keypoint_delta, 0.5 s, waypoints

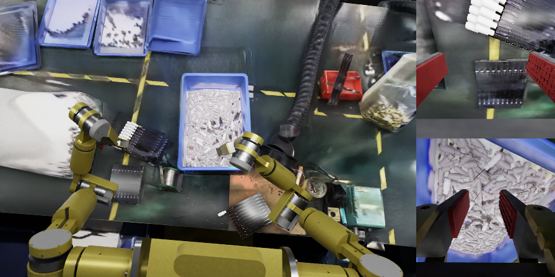R 94 1138 359, -14 97 21, -93 -6 -37, 35. L -365 1137 363, 0 100 1, 99 0 -10, 83. Camera 1268, 2 94 34, 100 -2 0

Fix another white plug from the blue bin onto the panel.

R479518583540500475525500539 L500500500
